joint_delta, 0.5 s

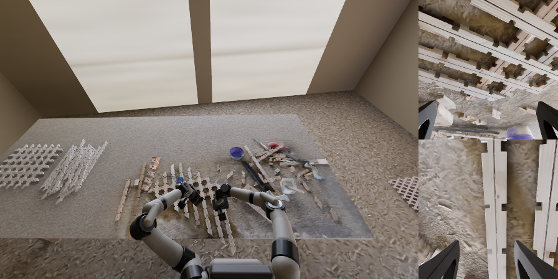R joints -66 9 -82 -74 -34 -35 -79, 402 16 86, 1 -27 -96, -12 96 -27, 47. L joints 43 143 55 -119 -78 -32 15, 458 188 146, 26 -30 -92, 76 64 1, 87. Camera -64 74 1239, 69 2 -72, 0 -100 -3

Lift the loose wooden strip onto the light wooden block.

R502485500513493483507501 L493527478501505521509499
